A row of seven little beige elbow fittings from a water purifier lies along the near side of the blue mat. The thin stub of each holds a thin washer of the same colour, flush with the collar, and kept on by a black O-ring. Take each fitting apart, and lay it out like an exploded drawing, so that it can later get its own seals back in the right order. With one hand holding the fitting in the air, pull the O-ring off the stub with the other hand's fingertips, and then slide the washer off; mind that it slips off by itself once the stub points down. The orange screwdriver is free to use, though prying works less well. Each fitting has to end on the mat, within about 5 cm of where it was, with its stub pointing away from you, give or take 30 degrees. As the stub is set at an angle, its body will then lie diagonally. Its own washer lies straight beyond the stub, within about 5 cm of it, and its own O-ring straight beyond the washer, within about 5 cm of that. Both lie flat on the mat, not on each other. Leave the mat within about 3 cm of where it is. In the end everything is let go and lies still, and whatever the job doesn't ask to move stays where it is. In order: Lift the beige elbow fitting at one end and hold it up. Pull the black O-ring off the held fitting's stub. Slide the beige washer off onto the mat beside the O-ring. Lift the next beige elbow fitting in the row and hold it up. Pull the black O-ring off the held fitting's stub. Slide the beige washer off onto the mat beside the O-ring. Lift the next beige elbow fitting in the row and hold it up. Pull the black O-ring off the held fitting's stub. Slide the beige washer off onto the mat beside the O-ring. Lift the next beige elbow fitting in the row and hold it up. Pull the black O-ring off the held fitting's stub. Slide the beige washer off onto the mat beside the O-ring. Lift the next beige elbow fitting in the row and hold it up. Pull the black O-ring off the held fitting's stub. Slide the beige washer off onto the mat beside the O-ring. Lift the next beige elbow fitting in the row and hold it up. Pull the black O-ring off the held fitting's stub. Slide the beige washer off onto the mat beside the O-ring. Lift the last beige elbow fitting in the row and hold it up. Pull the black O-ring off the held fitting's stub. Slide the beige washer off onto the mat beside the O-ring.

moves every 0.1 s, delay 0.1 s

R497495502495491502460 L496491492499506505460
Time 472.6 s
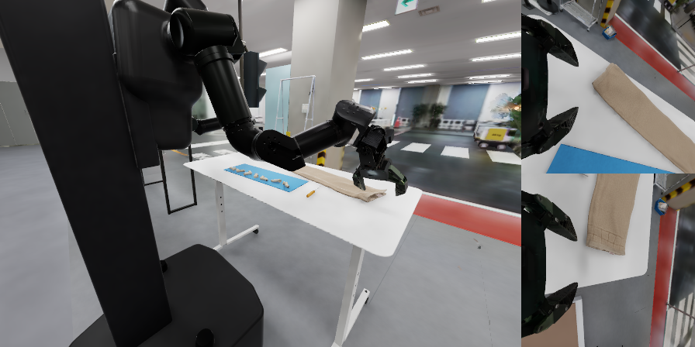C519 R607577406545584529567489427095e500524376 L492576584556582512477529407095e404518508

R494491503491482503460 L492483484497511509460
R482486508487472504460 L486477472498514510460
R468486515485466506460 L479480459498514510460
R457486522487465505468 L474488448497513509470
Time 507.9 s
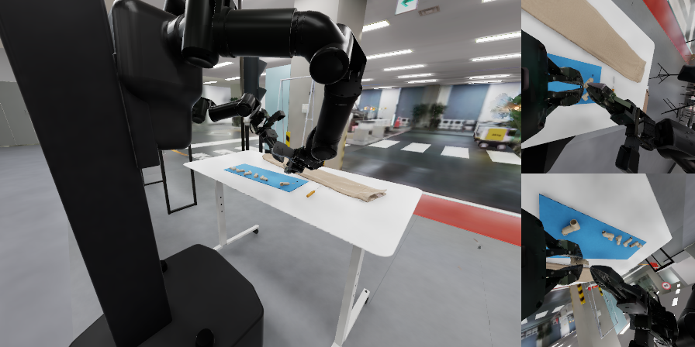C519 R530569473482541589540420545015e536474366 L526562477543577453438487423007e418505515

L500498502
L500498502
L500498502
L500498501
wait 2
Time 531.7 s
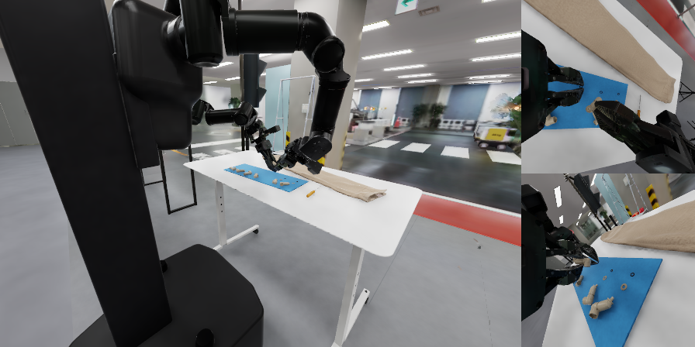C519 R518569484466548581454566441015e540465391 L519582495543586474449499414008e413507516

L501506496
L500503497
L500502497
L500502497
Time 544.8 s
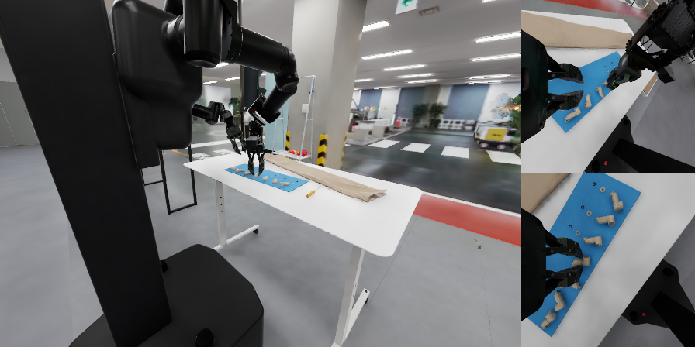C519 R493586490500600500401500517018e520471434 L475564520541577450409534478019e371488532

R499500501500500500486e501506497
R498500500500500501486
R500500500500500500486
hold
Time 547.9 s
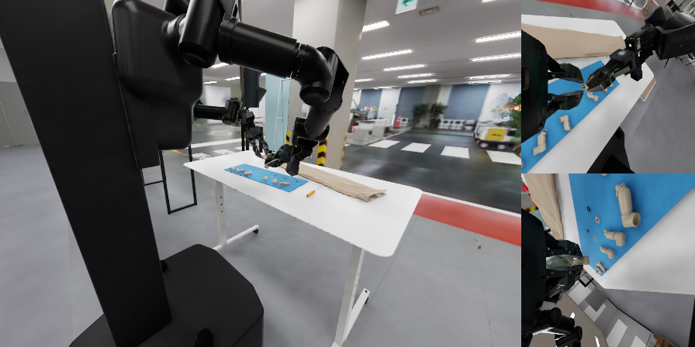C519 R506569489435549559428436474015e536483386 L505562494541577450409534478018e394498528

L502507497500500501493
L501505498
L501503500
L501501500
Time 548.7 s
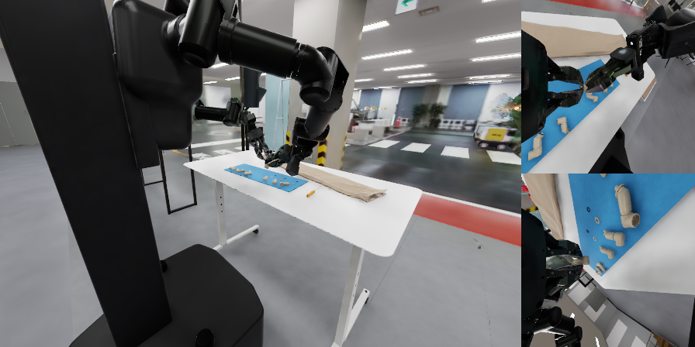C519 R506570489435549559428436474015e536483386 L507564493540577450408534478011e395499527

L500500500
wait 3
L500500500500500500489
L500499501500500500489
L500499500500500500493
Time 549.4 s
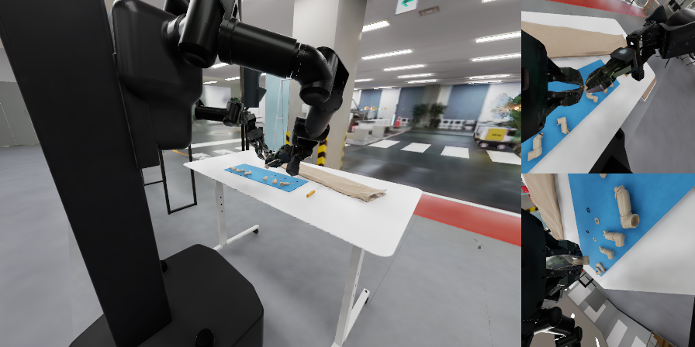C519 R506570489436549559428436474015e536483386 L507564493540577450409534478007e396499527

L500499500500500500494
L500499501500500500494
L500500501
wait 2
L499498501500500500509
L498497502
L498495503
L498494504
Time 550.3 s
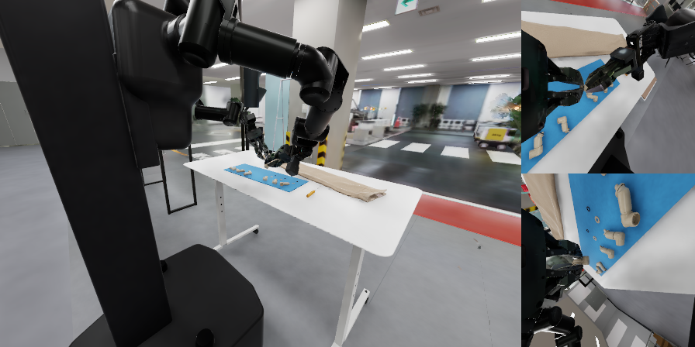C519 R506569489435549558428436473015e536483386 L506564493540577450408533478007e395499528

R502502499 L498493505
R503503499 L498493505
R503503498 L498493505
R504503498 L498492506
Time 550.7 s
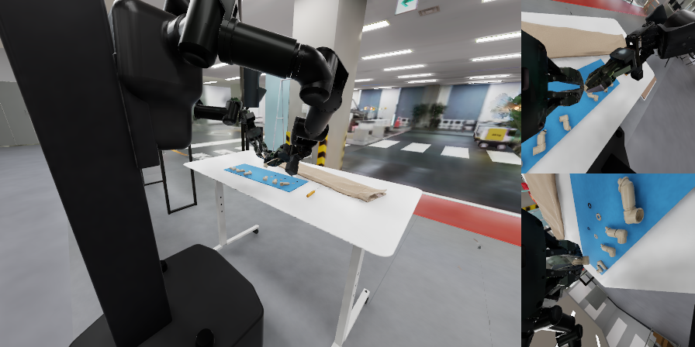C519 R505568490434548559429436472015e536483386 L505563494540577450408533478007e394498528

R504504497 L499493505
R502503498 L500496502
R500502499
hold
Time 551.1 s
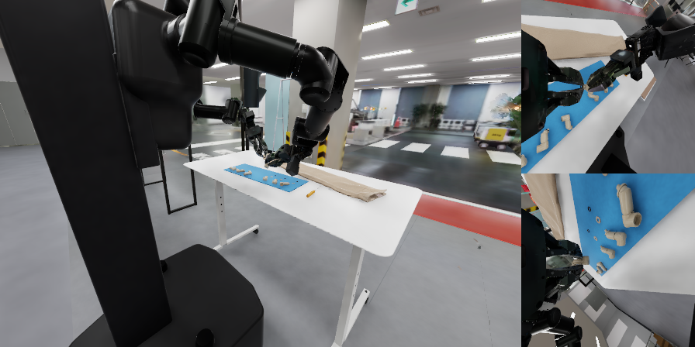C519 R506569490435549559428436473015e536483386 L505561495540577450408534478007e394497529

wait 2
L500508510500497505500
L500518518501494512500
L509536517502493516500
L517549511502494516500
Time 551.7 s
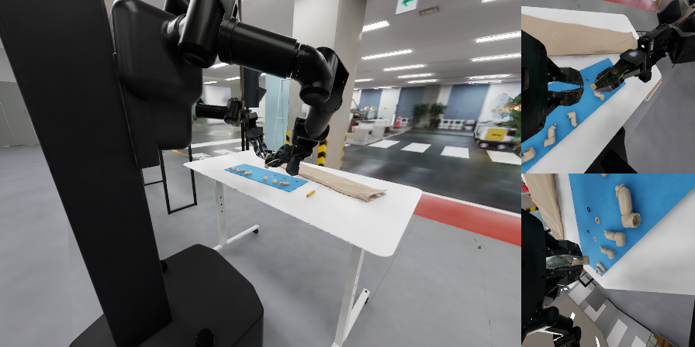C519 R506569489435549559428436474015e536483386 L505566501534581453407523473007e398497528

L515548503502496511500
L510539499501497507500
L505525498500499503500
L501516497
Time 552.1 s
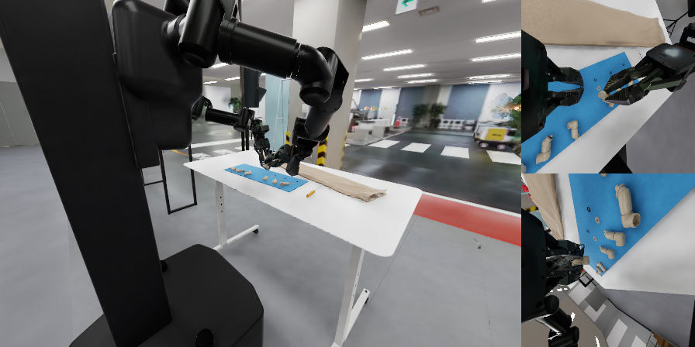C519 R506569489435549559428436474015e536483386 L510582503525586456406511468007e411500522

L500507499
L499504498
L500502497
L500502498
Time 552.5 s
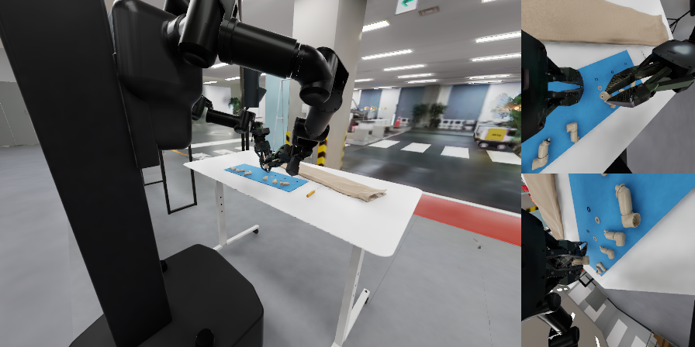C519 R506569490435549559428436474015e536483386 L510585503525586456406510467007e413501521

L500502498
L500502498
L500502498
hold
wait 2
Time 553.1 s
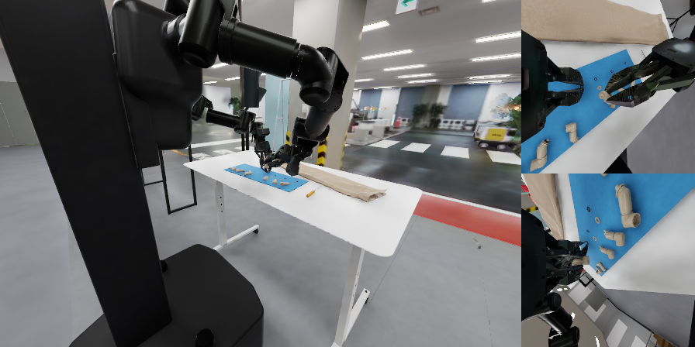C519 R506569490435549559428436474015e536483386 L510585502525586456406510468007e413501520

hold
L500500500500500500514
L500499500500500500513
L500495500500500500510
L500491500
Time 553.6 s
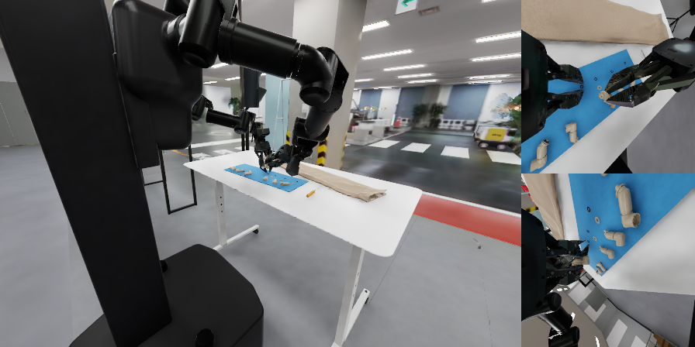C519 R506569490435549559428436474015e536483386 L510585502525586456406510468017e412501521

L495477503500501496500
L491464505499503493500
L486453501499504488500
L483448492498506485500
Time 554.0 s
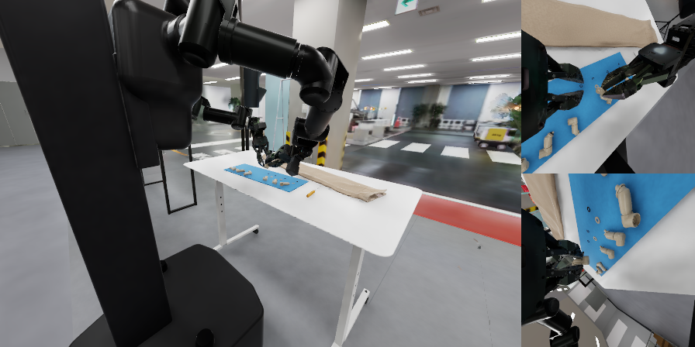C519 R506569490435549559428436474015e536483386 L508575502529584455406517471019e406499525

L490463483498506486500
L499481479499505488500
L503497482499503493500
L503506492e500509494
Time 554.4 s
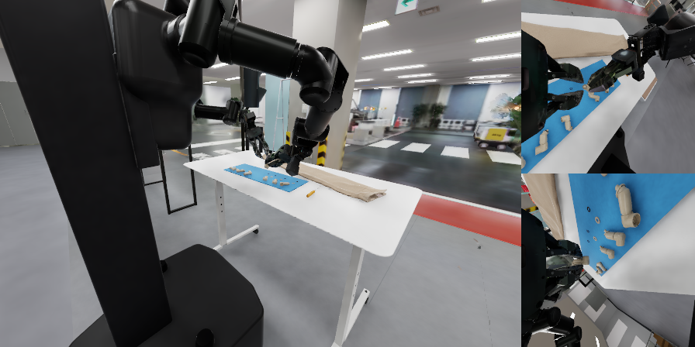C519 R506569489435549559428436474015e536483386 L506563495540577450408533478019e395498528

L503506497
L503503496
hold
hold
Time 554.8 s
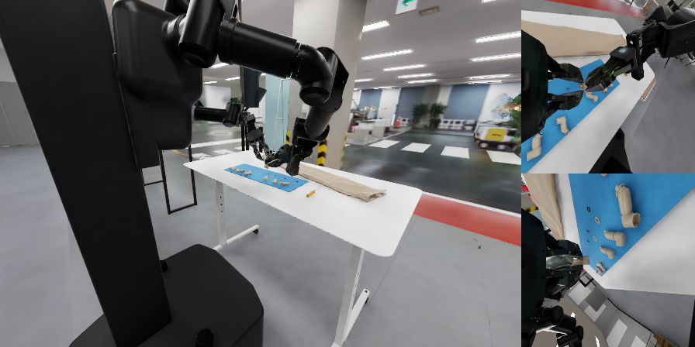C519 R506569489435549559428436474015e536483386 L506565493541576450409534478019e395500527

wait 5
L499499500
L499499501
L499499500500500500490
L499500501500500500490
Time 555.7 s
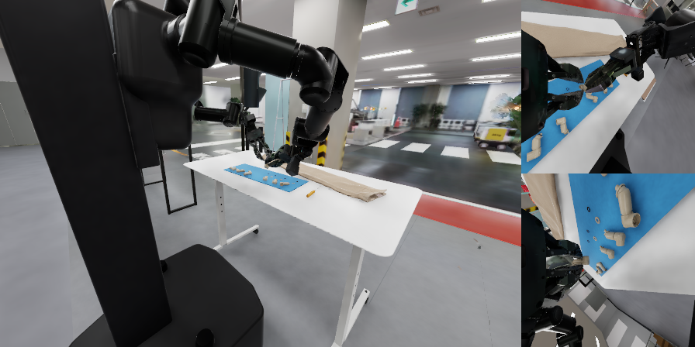C519 R506569489435549559428436474015e536483386 L507565493541576450409534478018e395500527

L499500501500500501492
hold
hold
hold
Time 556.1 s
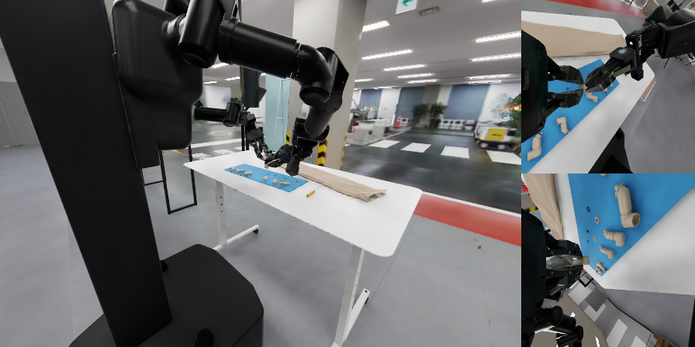C519 R506570489435549559428436474015e536483386 L507565493541576450409534478013e395500527

L500499502
L499498502
L498497503
L498496504
L499497503
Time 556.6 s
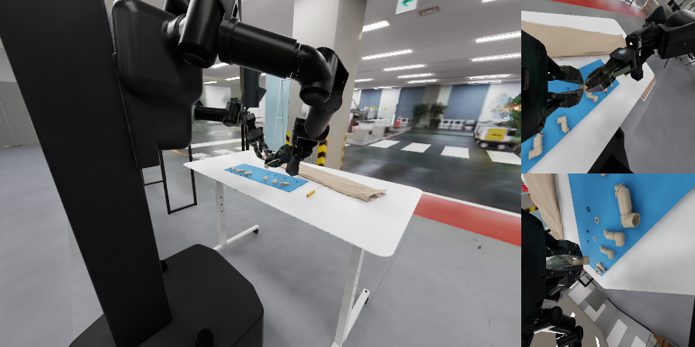C519 R506570489435549559428436474015e536483386 L506564493540576450408534478013e395500527

L500498502
hold
hold
hold
hold
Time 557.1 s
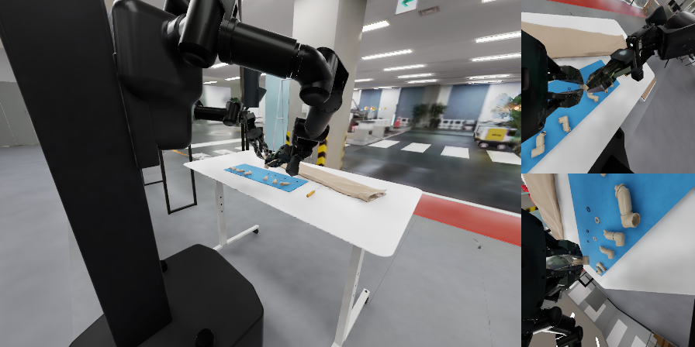C519 R506570489435549559428436474015e536483386 L506563494540577450409534478013e394499527

hold
L499498501
L498497502
L497495503
L497494503
L495505508501497506500
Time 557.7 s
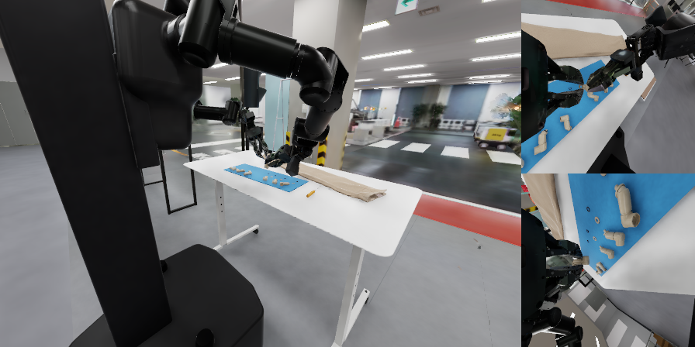C519 R506570489435549559428436474015e536483386 L505562495540577450408534478013e394499528

L492516512501495512500
L497535506502494515500
L503549501502493517500
L505546494501496512500
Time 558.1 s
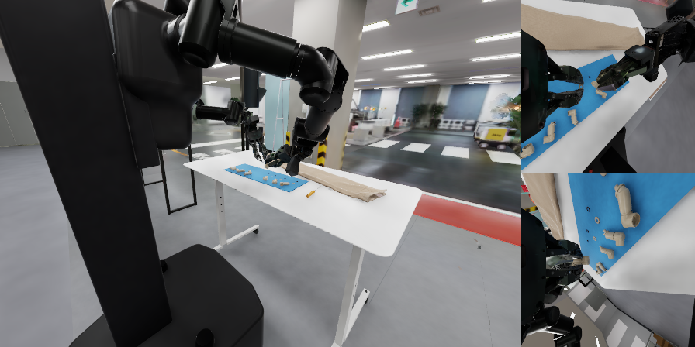C519 R506570489435549559428436474015e536483386 L503571500531584455406518470013e398499527

L506536494501498506500
L503524496
L500516495
L500508498
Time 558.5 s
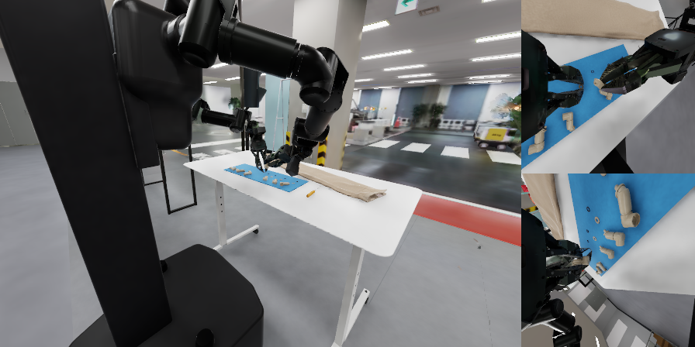C519 R506570489435549559428436474015e536483386 L505583499525587457406511468013e406502523

L500504498
L500502497
L500502497
L500502497
L500501498
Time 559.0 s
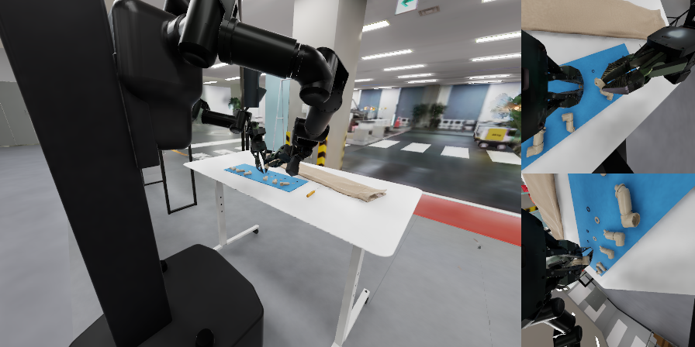C519 R506570489435549559428436474015e536483386 L505584498525587457406511468013e406503522

L500501499
hold
hold
L500500500500500500507
L500500500500500500507
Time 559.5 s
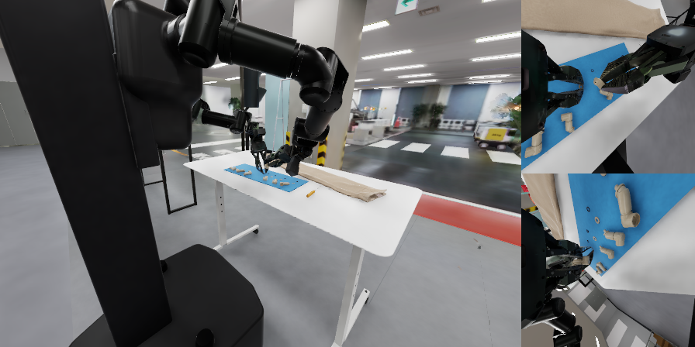C519 R506570489435549559428436474015e536483386 L505585498525587457406510468013e407503522

R500499497491504501490 L500495500500500500506
R499499495481509501490 L500491500
R497495497474515500490 L491478508
R495494499470518500490 L483467518
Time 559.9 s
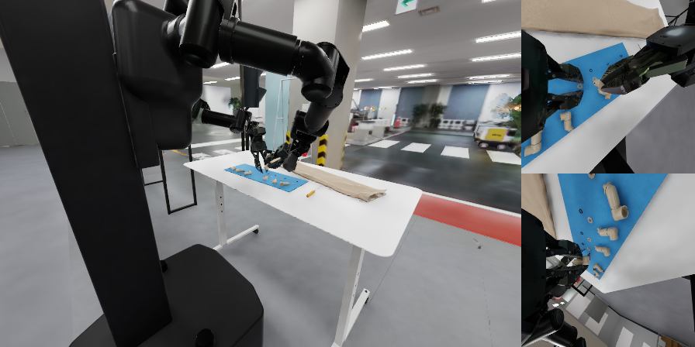C519 R506571487441560554427432495015e537480387 L504583497524587456406510469019e405502523

R491493501470521500490 L469462531
R489494503471523499490 L459463536
R485498502472525498490 L451471541
R484500504473526496490 L451476539
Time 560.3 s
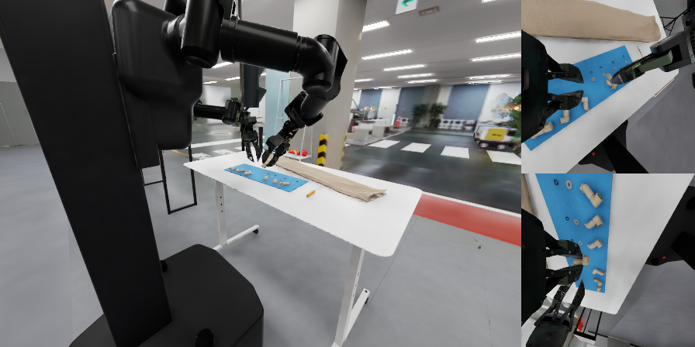C519 R504570487458582540433443547015e538477392 L491569508524587456406510468019e391496530

R481503503474527495490 L458485532
R481506503476528494490 L467491524e470493501
R480510502478528492490e488521526 L483495511e485499499
R480512503480529491490e482525535 L495498505
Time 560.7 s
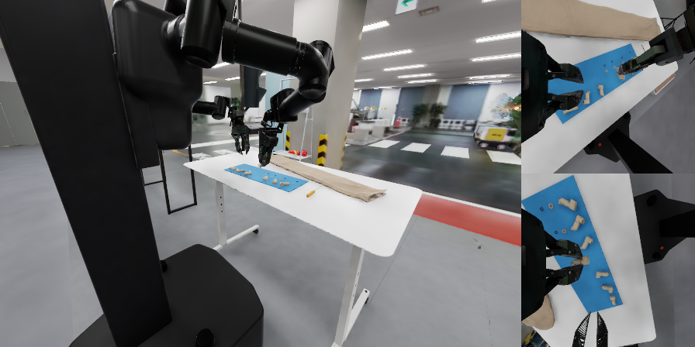C519 R500572489481596520458474587015e535479400 L476564519524587457406510468019e377491532

R480514503484527491490 L500499500
R484515503486524490490
R489521502492514494490
R491527501497505498490
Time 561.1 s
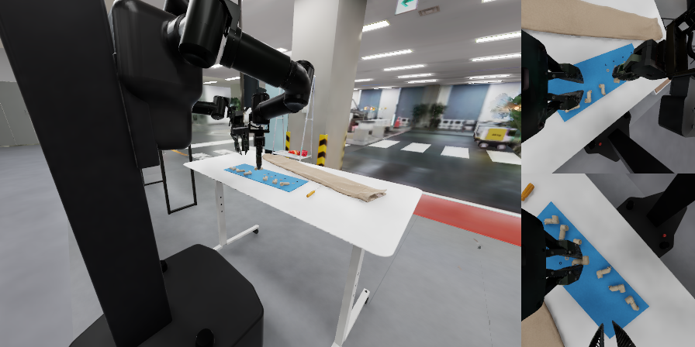C519 R495577491499600502492498600015e528487414 L475564520524587457406510468019e376491532

R499524497498502499490
R498516498
R499508500
R500504499
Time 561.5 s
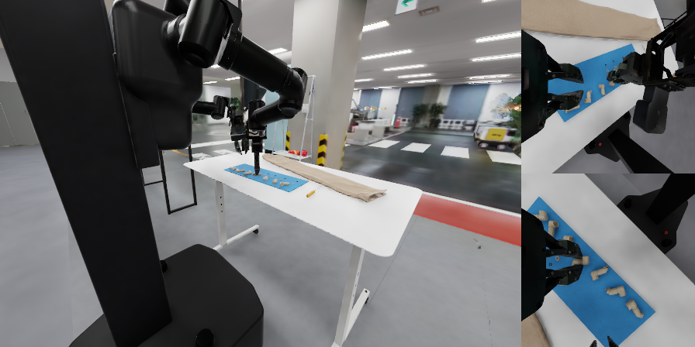C519 R494585491500600500495500600015e525490417 L475564520525587457406510468019e376491532

hold
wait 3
R499501499500500500516
R499500499500500500516
R500499499500500500514
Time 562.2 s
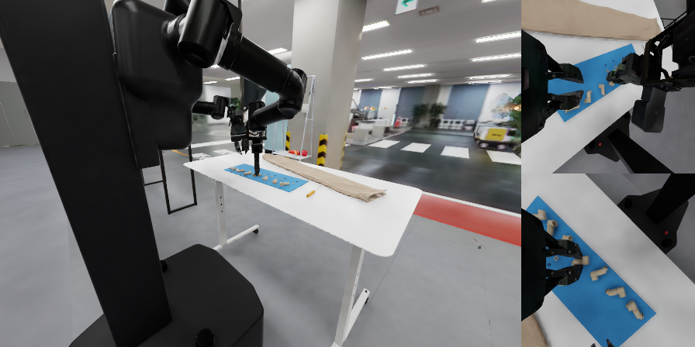C519 R494586491500600500495500600019e524491417 L475564520525587457406511468019e376491532

R500499500500500500507
R501489500
R500479500
R501475502503507503491 L501501495505509498511
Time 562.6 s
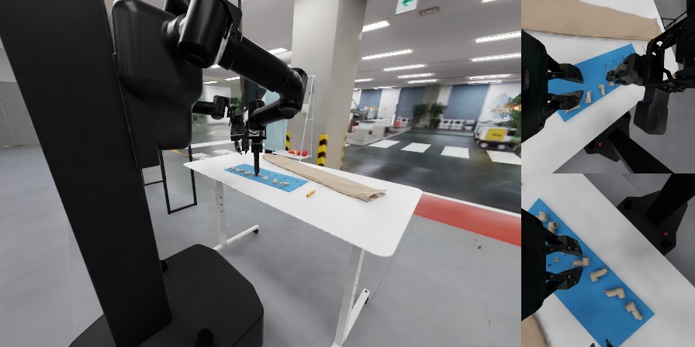C519 R494583490500600500495500600028e525490416 L475564520525587457406510468019e376491532

R502476502506514507491 L503502489511518495511
R506477498509523514492 L506505478515527494508
R508476495512530519500 L508508472517532494500
R516478491510534522500 L509512469517535495500
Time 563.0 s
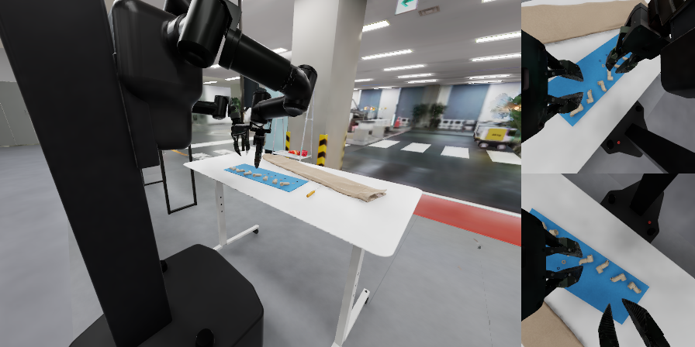C519 R495574490488599511520491598021e529491406 L476565515519592466402520498029e379491532

R518481488508533524500 L508514470517536496500
R526484486506532526500e493521440 L508516471516536498500
R530487483505531528500e488519443 L508516473515536499500
R531492483503527525500 L508516478515537501500
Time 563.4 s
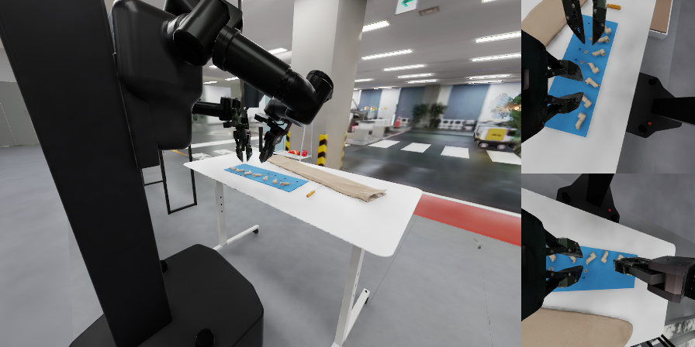C519 R503566486464588533564497577021e529497384 L479571504510598482416518552029e391493531

R530495484501521522500 L506515482514537502500e543504490
R517497492501511512500 L505512489511531503500e538502490
R508500496500504503500 L503509494509526504500
R498498501 L503504499505514502500
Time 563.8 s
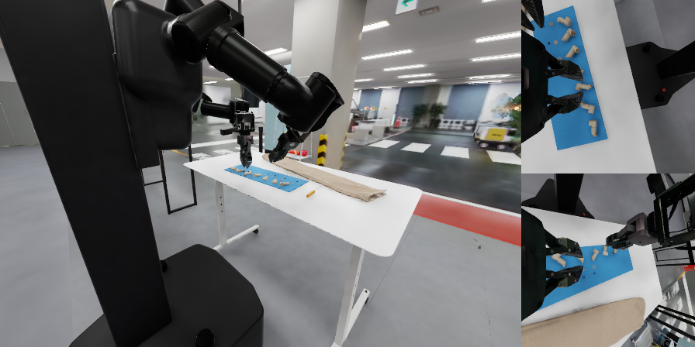C519 R512565481454577544579513559021e526500372 L480577497501600497451504587029e406494528

R499498501 L503501500502504500500
hold
hold
hold
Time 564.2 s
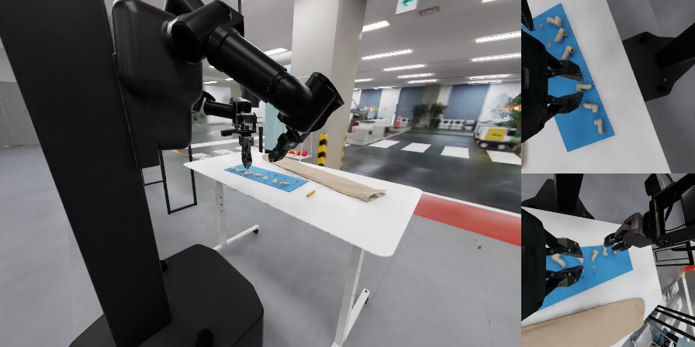C519 R512564481454577544579513560021e526500372 L481578497500600500458500591029e410493527

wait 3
L500506499
L500512499
L499516499
L499516498
L498512498
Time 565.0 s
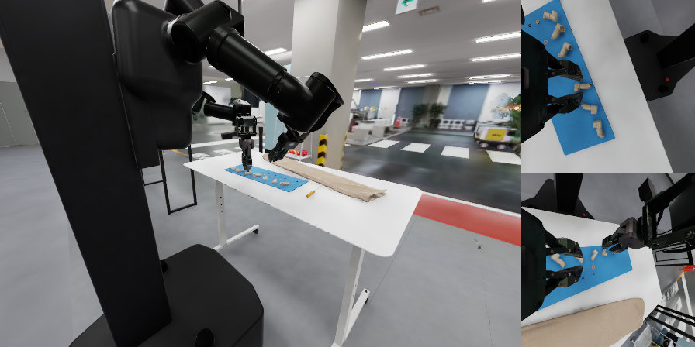C519 R512564481454577544579513560021e526500372 L481582498501600500457500590029e410494526

L498508498
L499504499499500501471
L500502498499500501471
L500501498500500500479
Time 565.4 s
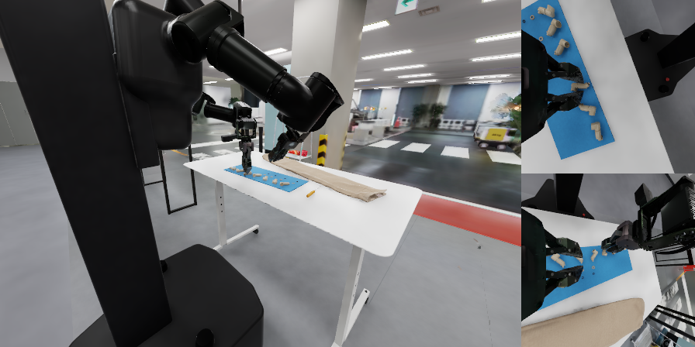C519 R512564481454577544579513560021e526500372 L481585498500600500457500590018e410495526

L500500498500500500486
L499500498500500500486
L499501499500500500486
hold
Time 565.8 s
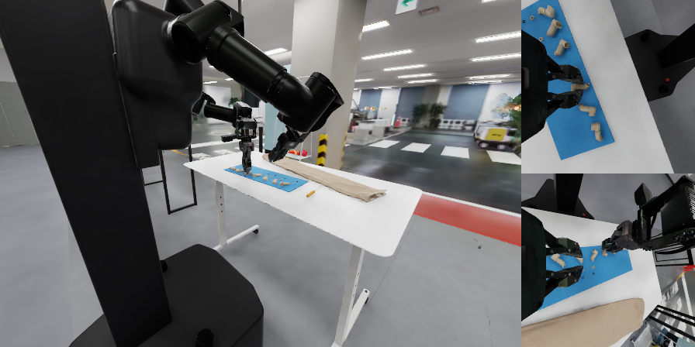C519 R512564481454577544579513560021e526500372 L481585497500600500457500590015e411495526

L500491500
L499482500
L502477502498493494490
L504477504496485488490
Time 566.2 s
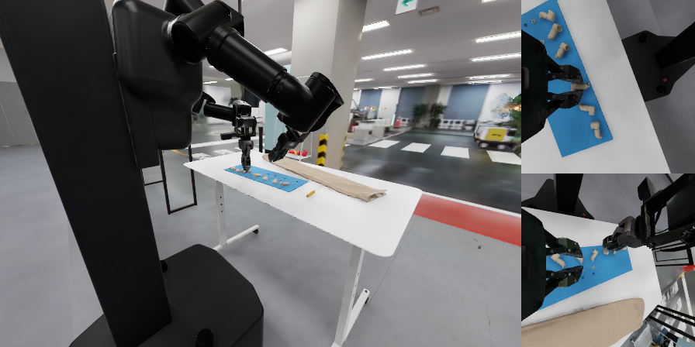C519 R512564481454577544579513560021e526500372 L480581497501600499456501590015e407495527

L501479507492476482490
L502479509489471478490
L500484513486470478490
L500488513484471479490
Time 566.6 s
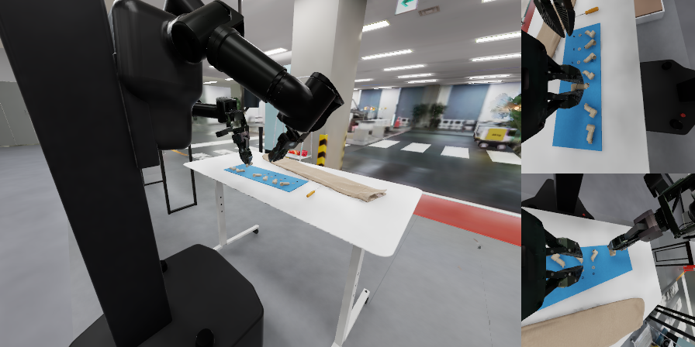C519 R512564481454577544579513560021e526500372 L483572500530595492431527567015e386495530

R493496508 L500494517481472480490
R486492516 L500497517478473480490
R476487529 L499501519475474482490
R470485536 L499503517474476482490
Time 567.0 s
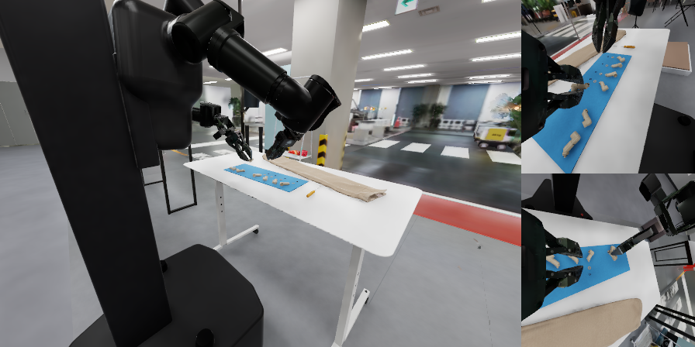C519 R509562485454577544580514559021e526501377 L486568506562577484427564524015e364495527

R464486542 L500505518472478483490
R463491543 L499507516470480484490
R469502535 L499506514475485487490e494514488
R476510526 L499507511481490490490e499516489
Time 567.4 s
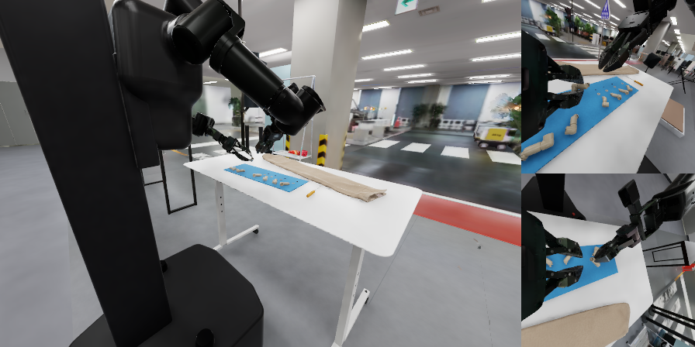C519 R495558501454577544579513560021e523505392 L487568511584550480446580474015e356496523

R487515515e487512514 L501503505490495495490
R491514509e489510508 L500503503497498499490
R495510503 L501498501
R499505501 L501498501
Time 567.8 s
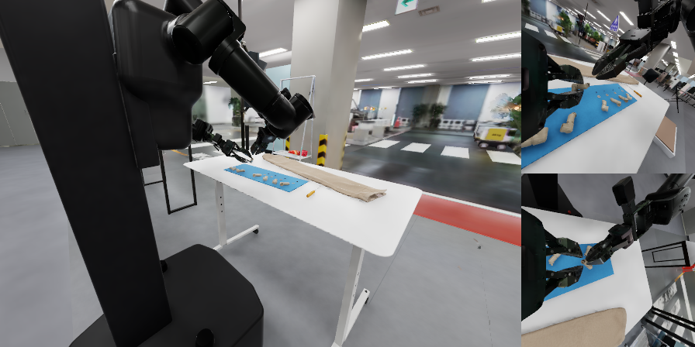C519 R489562507454577544579514560021e519509399 L487570513588542479453579461015e356499521

R501502500 L501498501
R500502499 L501498501
R500502499
R500502499
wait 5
R499503502500500500490
R498505503500500500490
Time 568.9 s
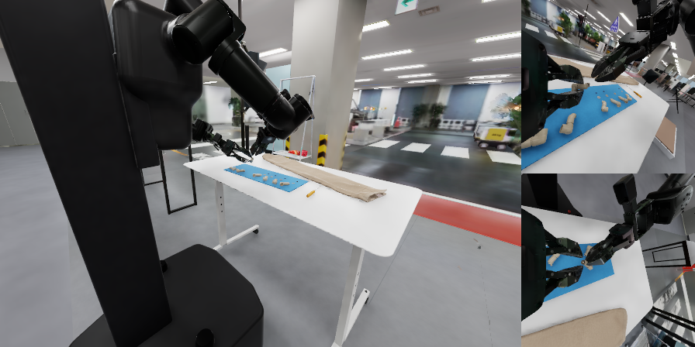C519 R489563507454577544579513560020e518509399 L487569513589542480454579460015e356499521

R497507503500500500492
R498504502
R499503501
R499502501
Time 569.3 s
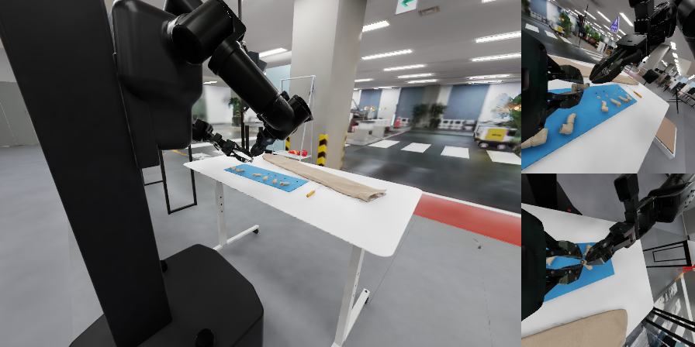C519 R488565508454577544579513560012e518510399 L487569513589542480454579460015e356499521

R498502501
R498502501
R499501502
R499502502
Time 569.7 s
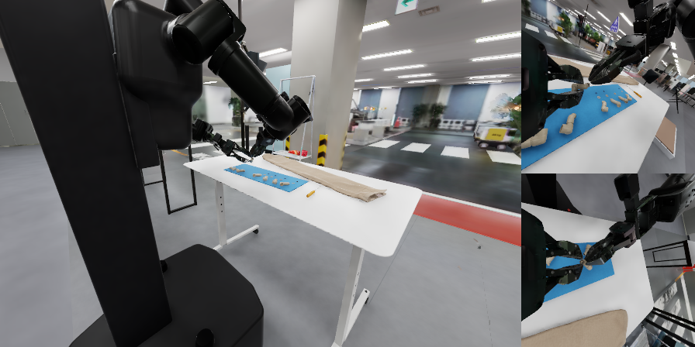C519 R488565508454577544579513560012e517510400 L487569513589541480454579460015e356499521

R499502502
R499501501
R498501501
R498502501
